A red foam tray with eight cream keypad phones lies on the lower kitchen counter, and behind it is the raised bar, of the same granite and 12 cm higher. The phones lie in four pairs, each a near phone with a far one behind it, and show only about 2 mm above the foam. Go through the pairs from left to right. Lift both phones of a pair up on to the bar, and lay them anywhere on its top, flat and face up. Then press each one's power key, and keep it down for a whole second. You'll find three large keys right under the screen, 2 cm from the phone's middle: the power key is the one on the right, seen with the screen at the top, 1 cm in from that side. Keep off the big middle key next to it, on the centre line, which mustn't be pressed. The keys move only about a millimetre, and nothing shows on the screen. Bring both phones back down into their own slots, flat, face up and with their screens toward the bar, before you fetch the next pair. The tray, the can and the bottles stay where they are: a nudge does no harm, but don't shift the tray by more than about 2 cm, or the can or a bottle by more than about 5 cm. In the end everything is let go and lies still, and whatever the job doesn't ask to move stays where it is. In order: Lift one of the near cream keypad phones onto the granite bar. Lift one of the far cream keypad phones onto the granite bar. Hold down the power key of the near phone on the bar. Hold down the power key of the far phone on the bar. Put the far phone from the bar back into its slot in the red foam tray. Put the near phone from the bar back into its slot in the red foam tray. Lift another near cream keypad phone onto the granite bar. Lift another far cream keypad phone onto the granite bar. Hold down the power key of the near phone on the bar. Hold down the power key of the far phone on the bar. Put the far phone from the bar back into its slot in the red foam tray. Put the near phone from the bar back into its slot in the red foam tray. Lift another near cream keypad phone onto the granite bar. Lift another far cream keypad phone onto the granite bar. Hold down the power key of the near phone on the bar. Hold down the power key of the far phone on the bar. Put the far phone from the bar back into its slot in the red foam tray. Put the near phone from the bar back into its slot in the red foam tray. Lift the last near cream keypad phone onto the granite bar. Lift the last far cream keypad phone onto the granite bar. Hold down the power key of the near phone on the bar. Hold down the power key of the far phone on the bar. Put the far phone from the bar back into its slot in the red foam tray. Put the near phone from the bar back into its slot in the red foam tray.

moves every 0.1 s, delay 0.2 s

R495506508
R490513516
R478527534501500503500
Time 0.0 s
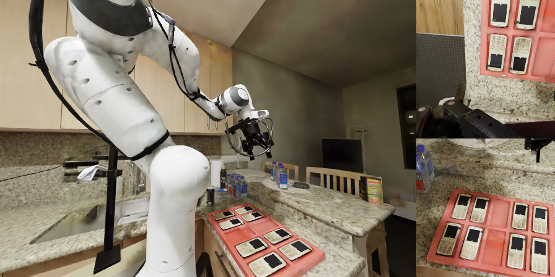C497 R556518376524597490460519590088e446438309

R468539549503501505500
R460549561505502508500
R458554566506502510500
R458557567506503511500
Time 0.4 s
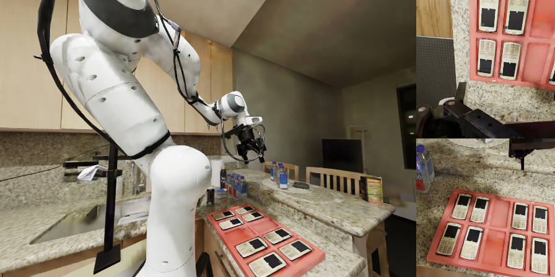C497 R549525385522597491459517589088e449437311

R459559566506503512500
R461562564505503512500
R462564562505503513500
R469558554504503511500
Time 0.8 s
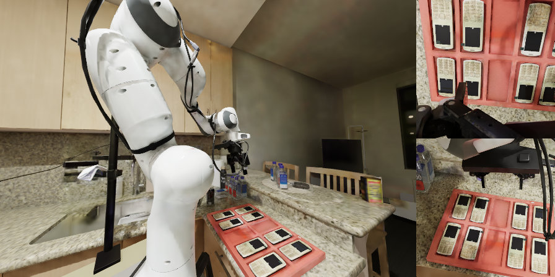C497 R537542403512599496459509591088e459433319

R475551547504503509500
R484538537503503507500
R488528529502502504500
R492517523502502503500
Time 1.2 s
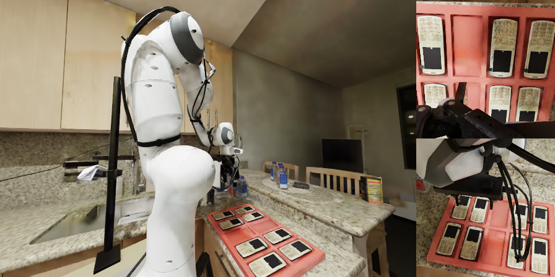C497 R527559416503600499459502591088e471432330

R494511518
R497504514
R498501511
R499499509
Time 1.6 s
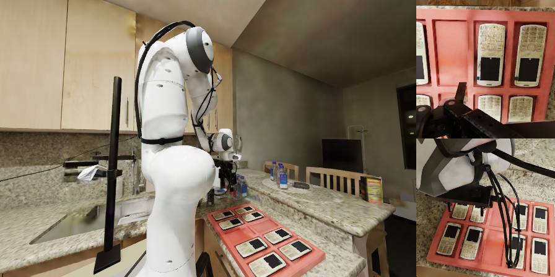C497 R525566421500600500460500592088e477432337

R499498508
R499498507
R499498507
R499498506
R499499504
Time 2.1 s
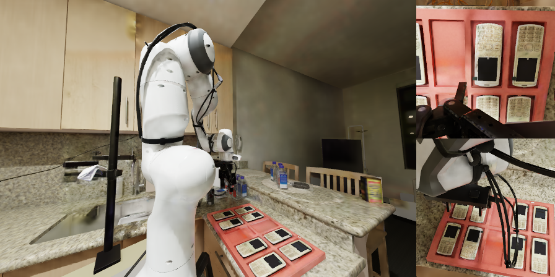C497 R524566422500600500461500592088e478432337

R500500502
hold
hold
hold
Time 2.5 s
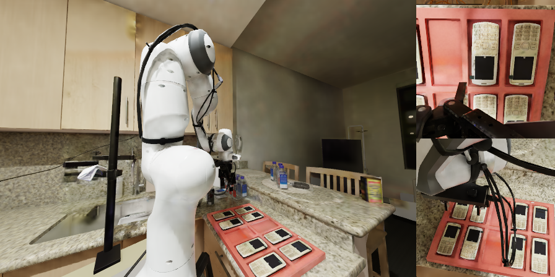C497 R524566423500600501461499592088e478432338

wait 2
R497510504
R495520508
R488543517
R484563523
R482578527
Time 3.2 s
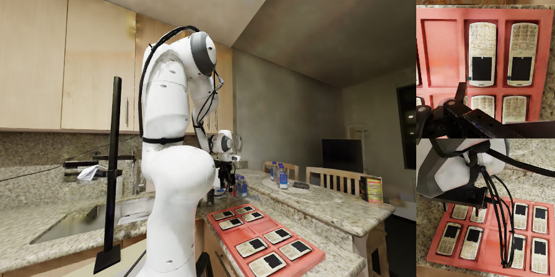C497 R523568425500600502462498592088e481433340

R481585530
R486577527
R491568522499500501500
R498553516
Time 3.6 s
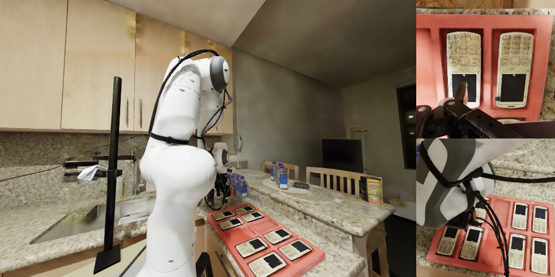C497 R517588431500600502462498592088e493439353

R502542511
R504530507
R504522504
R504516502
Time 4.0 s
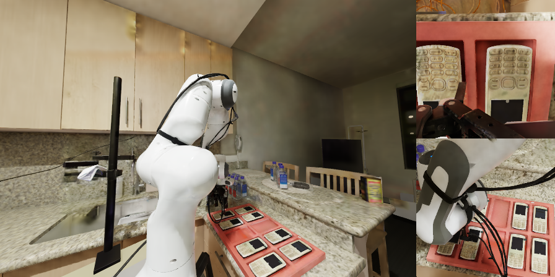C497 R515604435498600501463498593088e502449366

R504512501
R504509501
R504507500
R503505500
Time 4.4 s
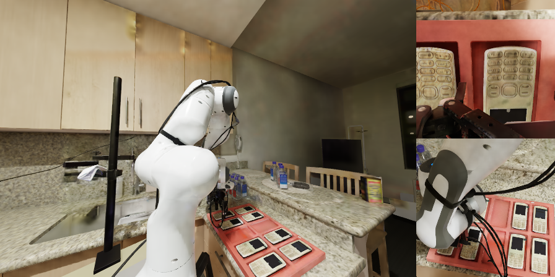C497 R515609436498600501463498593088e504452370

R503503499
R503501499
R503500499
R503500499
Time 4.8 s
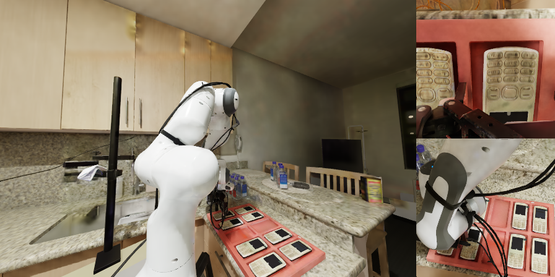C497 R515611436498600501463498593088e504453372

R503500499
R502500499
hold
hold
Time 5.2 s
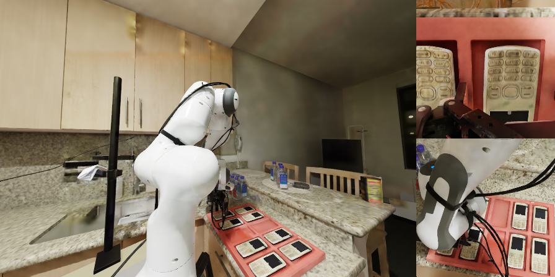C497 R515611436499600501462499593088e504453372

hold
hold
R501499500500501500460
R501500500500501500460
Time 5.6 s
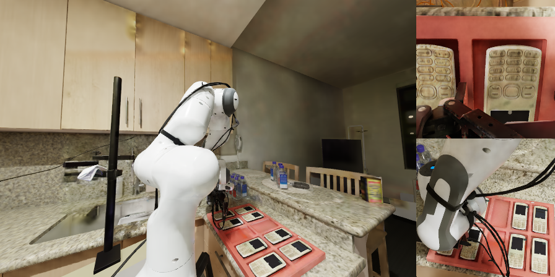C497 R515611436500600501462499592088e504453372

R500500500500500500460
R500500500500500500465
R499501498499500500474
R500501494499500500484
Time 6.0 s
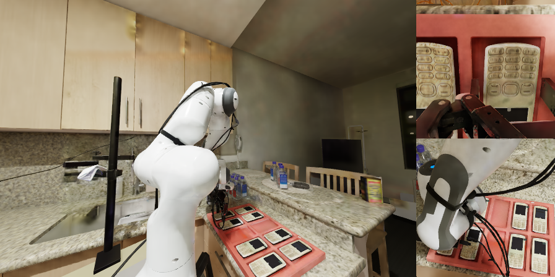C497 R516610437500600502462499592061e504453372

R500502494498500500486
R500502494498500500486
R499491492498500500486
R498481490
R505458487
R512437485
R534429483
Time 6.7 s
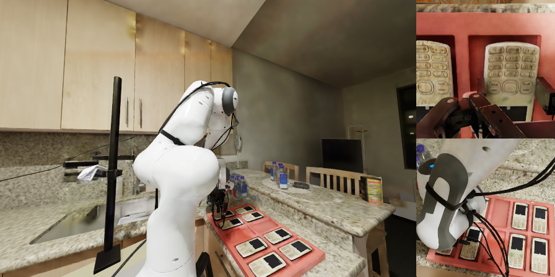C497 R516609437501600502462498592055e503452370

R554430479
R570443477
R576457479499498502490
R578467485499497503490
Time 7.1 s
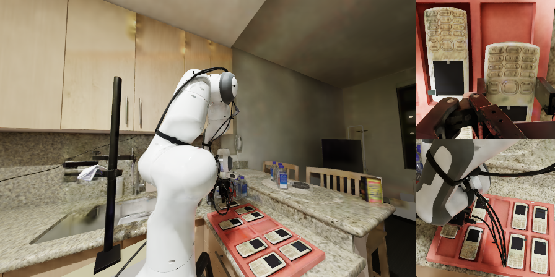C497 R527592437502600502463499593055e501445360

R578472490499497504490
R578474494499497504490
R579476497499498504490
R579481499499498505490
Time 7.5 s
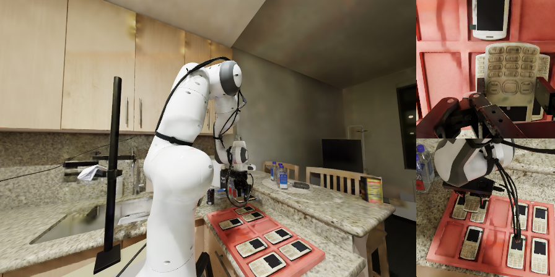C497 R553581431504600502462500593055e503442354

R581485500499498505490
R582490501500497505490
R584494501500497505490
R585499501501497506490
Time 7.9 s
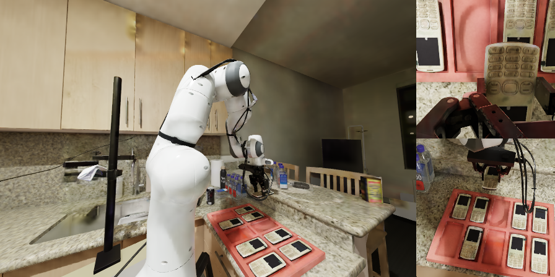C497 R578574429505600500462502592055e511446353

R587502501501498506490
R588504501501498506490
R589505502502498505490
R583507503502497505490
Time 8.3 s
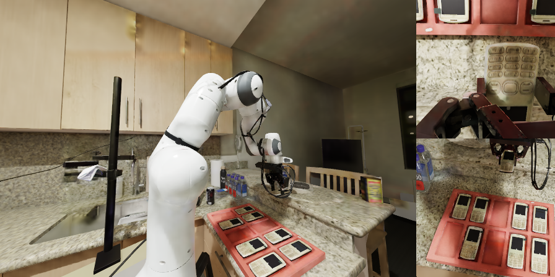C497 R604572426504600499461502592055e522454355

R577509504502497505490
R563514506502497505490
R552517507503497505490
R536521507503498504490
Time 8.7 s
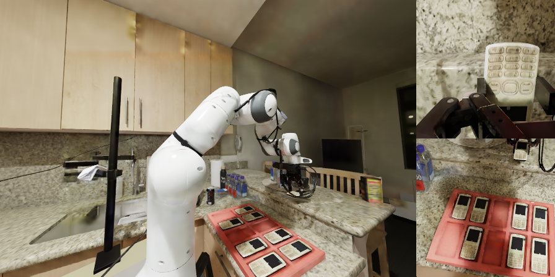C497 R628573424504600498460503592055e534468358

R524522507503498504490
R513520505503498504490
R506516504502498504490
R502512503502498504490
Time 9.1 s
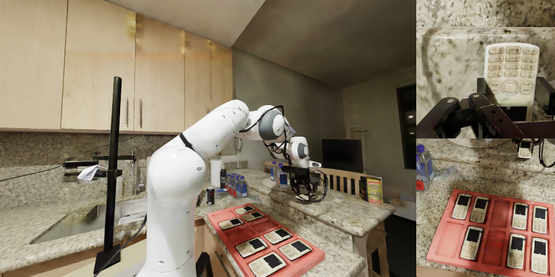C497 R639578425503600499460503592055e541481360

R500508503502498504490
R499505503502498503490
R498504502502498503490
R497502502502498503490
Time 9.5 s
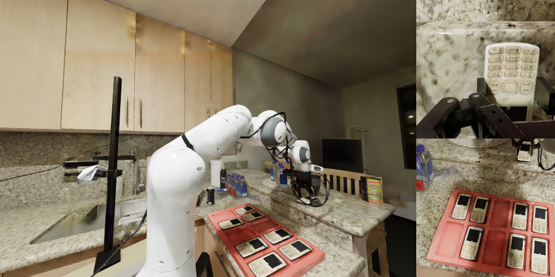C497 R641584425503600499460502592055e543486361

R497502502502498503490
R497502502502498503490
R497502502502498503490
R497502502502498503490
R497502502502498503490
R497502502502499503490
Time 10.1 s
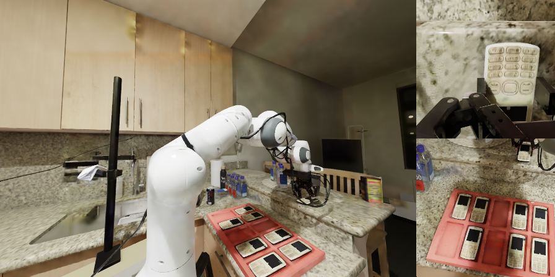C497 R641584425503600499460502592055e543487361

R498502501501499503490
R498502501
R498502501
R498501501
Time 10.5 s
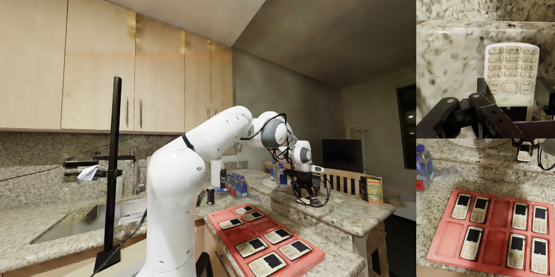C497 R641584425501600500459500591055e543488361

R498501501
R498501501
R498501501
R499500501501500500531
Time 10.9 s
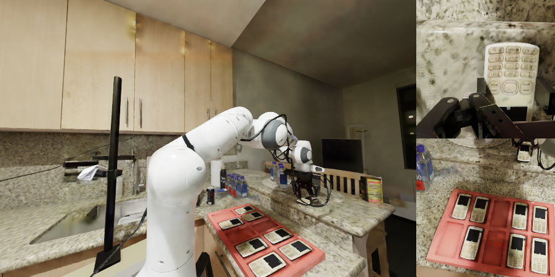C497 R641584425500600500458500591055e544489361

R499499500501500500531
R499488500500500500531
R500475498500501499522
R481465501500501499513
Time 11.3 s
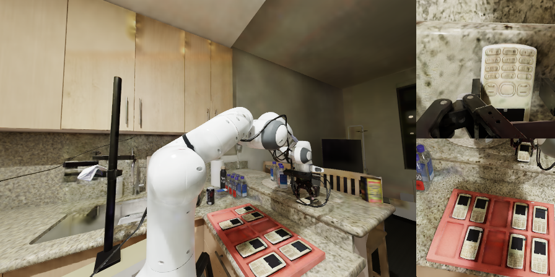C497 R640585426499600501458499591068e543488361

R460459506
R433464509
R416472510498502498500
R405483508497503497500
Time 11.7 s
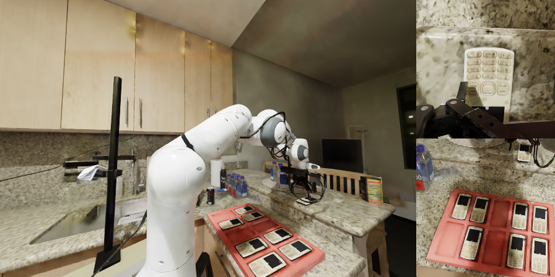C497 R635580431498600503457496590086e541484361

R401490504497503497500
R402498500497503496500
R405503498498504496500
R410510497499504495500
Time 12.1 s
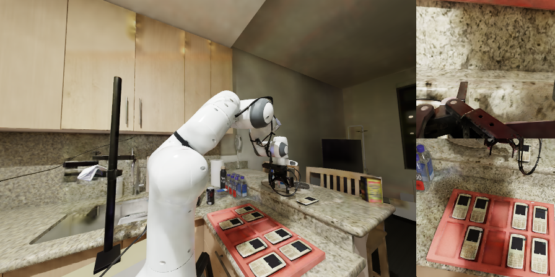C497 R609577441496600502456496590086e532468362

R413516498499504495500
R417521499499503495500
R420525500499503495500
R431530500500503494500
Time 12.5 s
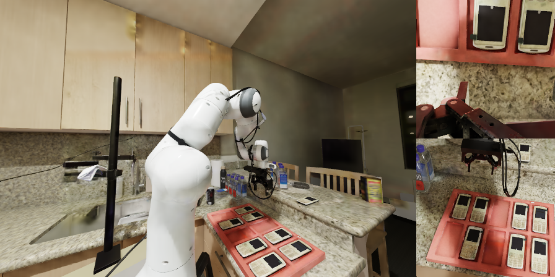C497 R581583447495600501456497590086e522459364

R441535499500503494500
R462535495500502494500
R479536494500502494500
R497533492501502494500
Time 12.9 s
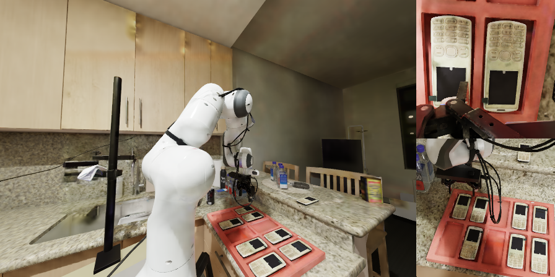C497 R557595451495600500457498590086e516458369

R506529493501502495500
R510522493501502495500
R511516495501502495500
R511510497501502495500
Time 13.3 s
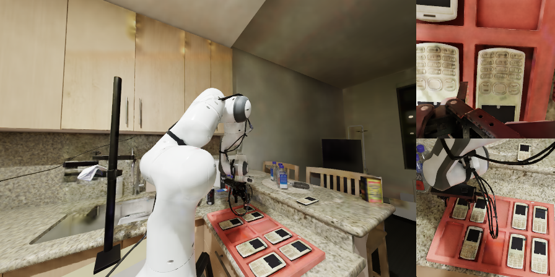C497 R551606450495600500457498590086e517462372

R511507499501502495500
R511504500501501495500
R512502500501501494500
R512500500501501494500
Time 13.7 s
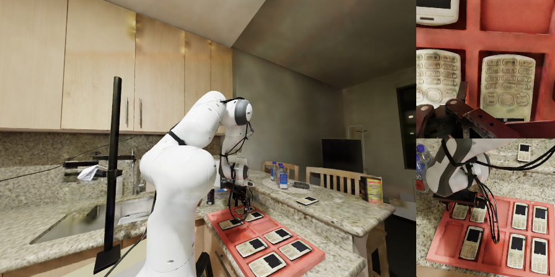C497 R551611449495600500458498591086e518465374

R512498499501501494500
R511497499501502495500
R512496499501502495500
R509496499501501496500
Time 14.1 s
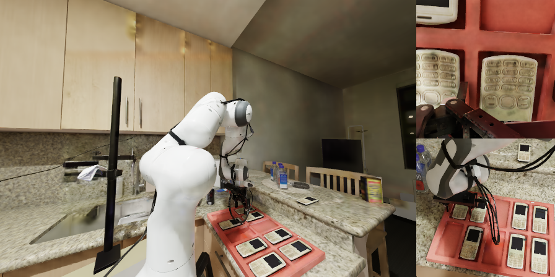C497 R551612450496600500457498590086e518466375

R506497498
R503497497
R500497497
R499497497
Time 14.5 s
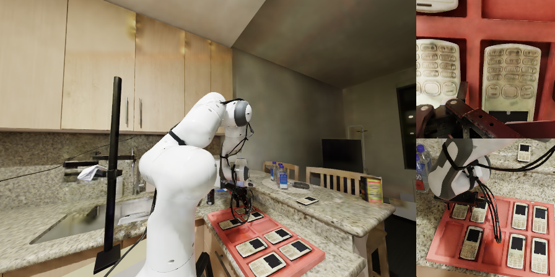C497 R554612450500600501458499591086e518466375

R499497497
R498497497
R498498497
R497498497
R497499498
R498499499
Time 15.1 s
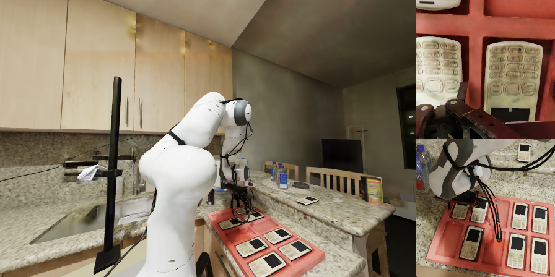C497 R554612450500600501458499591086e518465375

hold
hold
hold
hold
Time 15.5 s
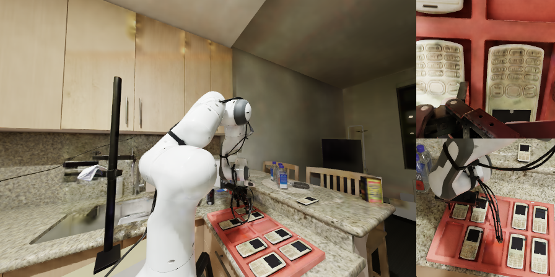C497 R554611449500600501458499591086e517465374

R499501501500500500460
R499501501500500500460
R500501501500500500460
R500501500500500500467
R501503498499501500477
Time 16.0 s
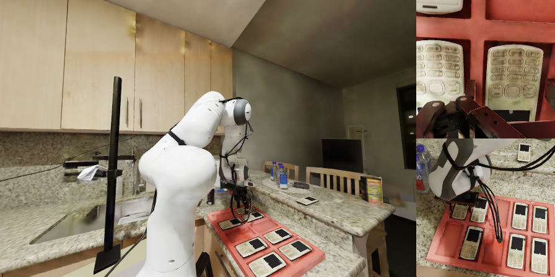C497 R553611450500600501458499591068e517465374

R500505498499501501485
R501505499500501501486
R501505499500501501486
R499494497
R498484495
R502460492
R506437488
R522420483
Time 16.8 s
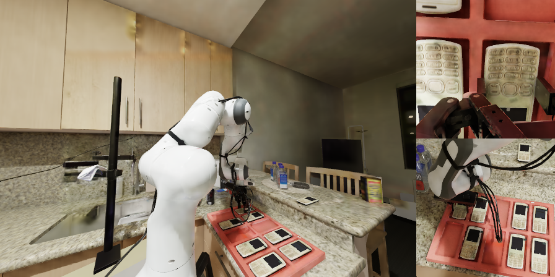C497 R554610449501600501458499591055e517463373

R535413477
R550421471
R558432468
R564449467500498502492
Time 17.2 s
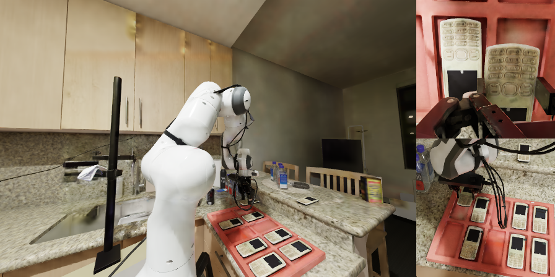C497 R562592446501600500460500592052e515455366

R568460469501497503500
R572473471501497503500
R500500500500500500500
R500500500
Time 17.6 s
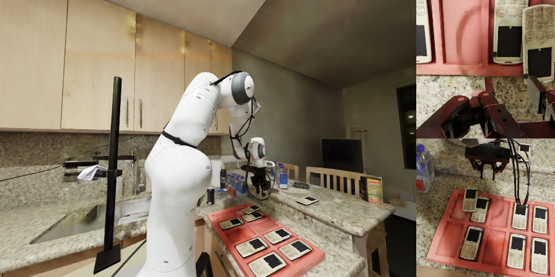C497 R582577434502600500460501592041e515450358

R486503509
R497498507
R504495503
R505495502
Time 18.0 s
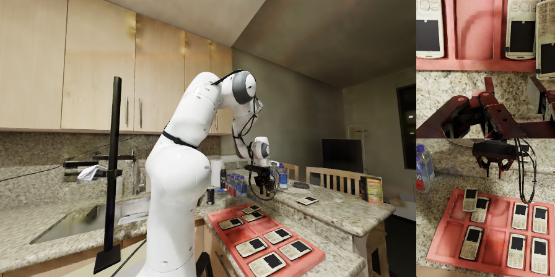C497 R584577431501600498461502592041e516450357

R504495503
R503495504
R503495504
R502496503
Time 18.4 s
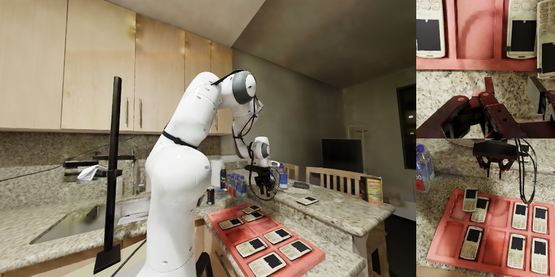C497 R584577431501600498461502592041e516450357

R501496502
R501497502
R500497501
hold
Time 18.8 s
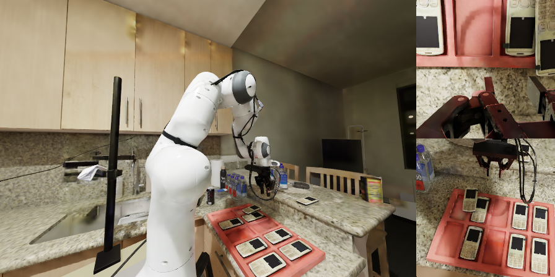C497 R585577432502600499461501592041e516450357

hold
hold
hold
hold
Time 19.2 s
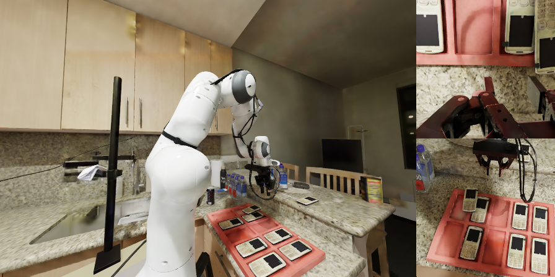C497 R585576432503600500461501592041e515450356

R492507505500500501540
R485514509500500501540
R469529520499497501540
R456543528499495502534
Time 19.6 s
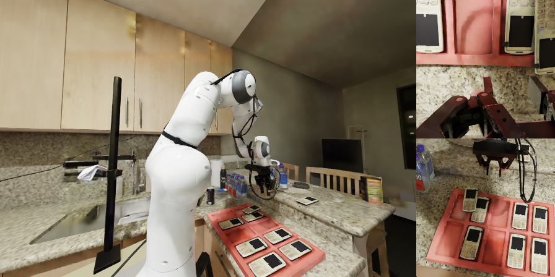C497 R585576432503600500460501592047e515450357

R451554532499493502524
R453559532499492501515
R465555524498493500505
R476550517499495499500
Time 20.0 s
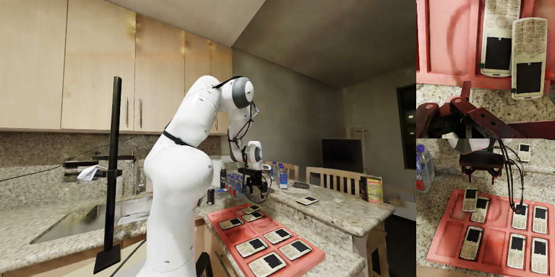C497 R574583439500600499455501589080e515452361

R489542510499497499500
R498536507
R503529504
R506525504
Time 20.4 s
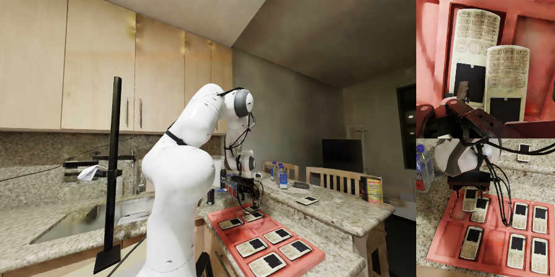C497 R563599444498600498448501585086e517459368

R506520504
R506518505
R505515505
R505514504
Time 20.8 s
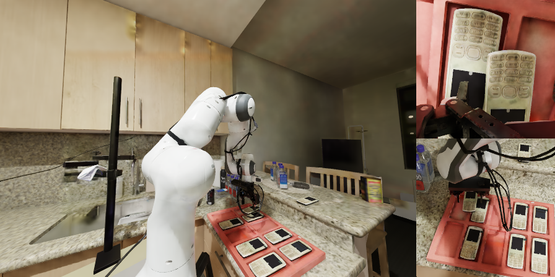C497 R563604444497600498447501585086e519462370

R504512504
R504510504
R504508504
R505508504
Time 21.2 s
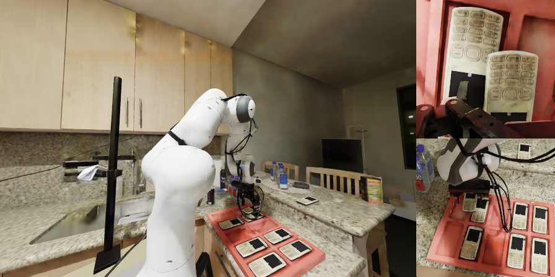C497 R563606445497600498447501585086e520463370

R505507503
R504507503
R502506502
R501503502
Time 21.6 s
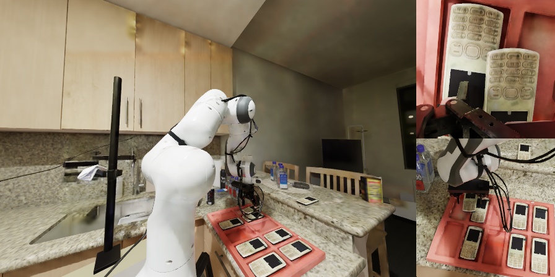C497 R563607445499600497448502585086e520464371

hold
hold
R500498499
R500498498
